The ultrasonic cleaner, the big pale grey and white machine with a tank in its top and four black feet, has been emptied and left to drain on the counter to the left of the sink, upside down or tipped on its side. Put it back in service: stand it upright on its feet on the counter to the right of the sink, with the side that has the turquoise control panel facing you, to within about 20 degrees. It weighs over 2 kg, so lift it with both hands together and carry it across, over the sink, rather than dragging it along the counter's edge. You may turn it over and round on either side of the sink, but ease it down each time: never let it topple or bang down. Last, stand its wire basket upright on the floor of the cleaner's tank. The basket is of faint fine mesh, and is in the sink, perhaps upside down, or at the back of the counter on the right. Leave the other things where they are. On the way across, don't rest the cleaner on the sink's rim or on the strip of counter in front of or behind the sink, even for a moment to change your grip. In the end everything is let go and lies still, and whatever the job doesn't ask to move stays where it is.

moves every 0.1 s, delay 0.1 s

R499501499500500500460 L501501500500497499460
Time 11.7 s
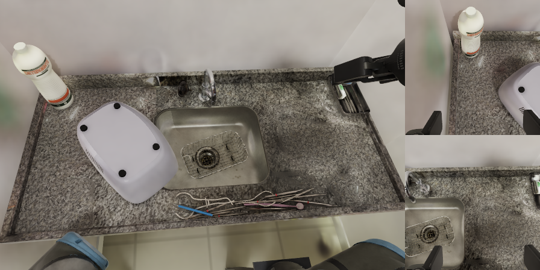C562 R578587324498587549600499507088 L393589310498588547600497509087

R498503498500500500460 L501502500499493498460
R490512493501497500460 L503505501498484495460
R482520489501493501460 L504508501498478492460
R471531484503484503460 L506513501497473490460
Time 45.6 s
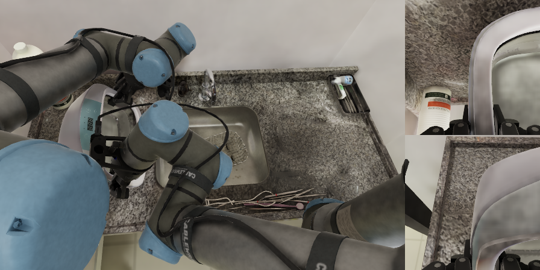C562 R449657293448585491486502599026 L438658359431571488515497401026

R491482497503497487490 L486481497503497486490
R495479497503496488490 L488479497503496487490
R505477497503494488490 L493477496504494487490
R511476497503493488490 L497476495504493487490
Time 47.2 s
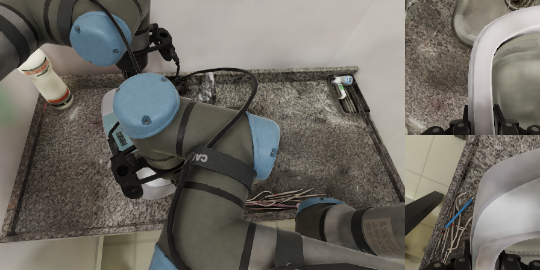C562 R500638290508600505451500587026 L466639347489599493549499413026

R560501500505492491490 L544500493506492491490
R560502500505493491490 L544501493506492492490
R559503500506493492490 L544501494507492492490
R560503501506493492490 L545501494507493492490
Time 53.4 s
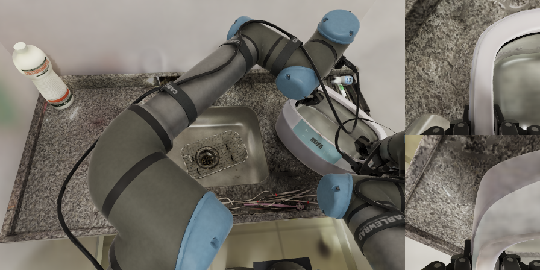C562 R628657312530592526434500575026 L585658362514598513566500425025

R501497502
R501497502
R501497502 L500499501500500500527
R501497501 L500500501500500500527
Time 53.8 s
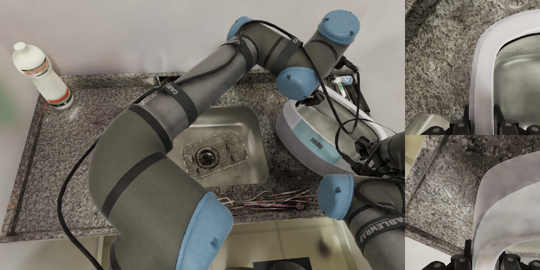C562 R628657312530592526434500575026 L585658362514598513566500425025

R501498501 L499500501500500500527
L499502499499500500519
L500502498499500500507
hold
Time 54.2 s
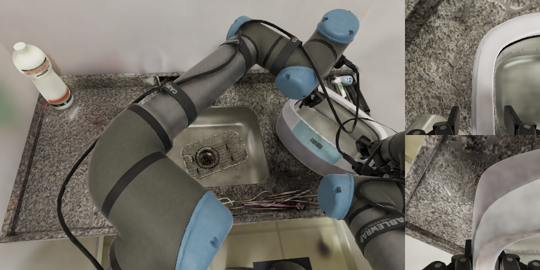C562 R628656312530592526434500575025 L585658362514598513566500425052

hold
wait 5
R500500500 L499492500
R500499500 L499484499
R500497500 L497462498
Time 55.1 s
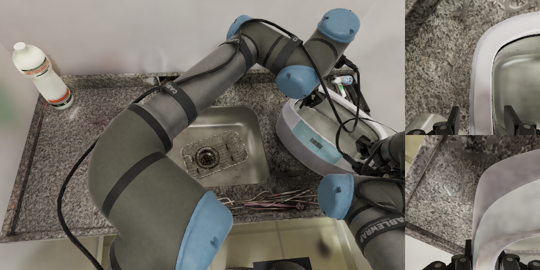C562 R628657312530592526434500575025 L585657362514598512566500425052

R500495500 L495443498
R502496501500498501490 L481435494501498500500
R504497503500497500490 L468439492501496500500
R508499507500494500490 L453449487501495500500
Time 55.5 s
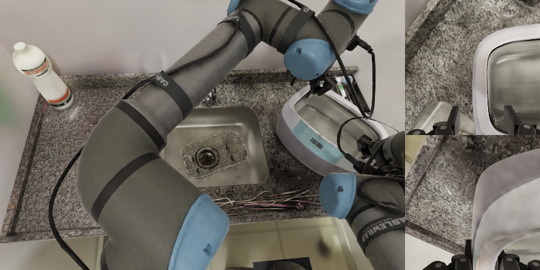C562 R628656312529592527433500574024 L581639360514598513567500426052

R510499510500491500490 L447456486500496500500
R514500514500488500490 L441465483500496500500
R515500517500486500490 L439468483501497499500
R516500520501485499490 L437473482501497499500
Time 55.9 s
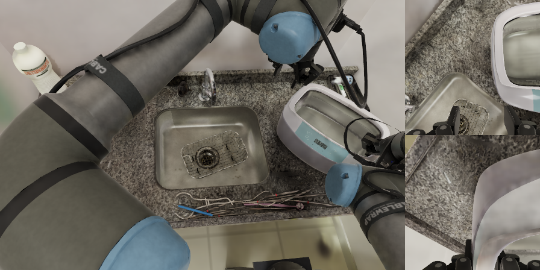C562 R633655317526592531423500564024 L559623353513598513572500430052

R515500520500484500490 L436475483501497500500
R514500521500484500490 L436478483500497500500
R513500521500484500490 L436480482500497500500
R510500523501484500490 L435482482500497499500
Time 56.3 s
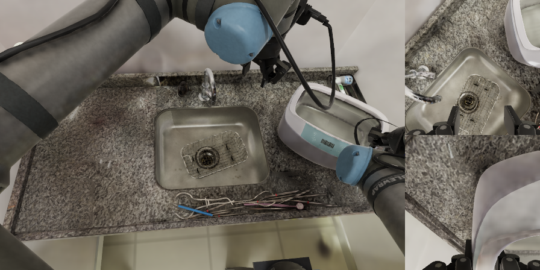C562 R638655324520592535413500549024 L538616347512598514574500433052

R509499523501484500490 L435483482
R508499525500484500490 L434484482501497500500
R507499524500484499490 L434485482
R505500525500485499490 L433487482501497500500
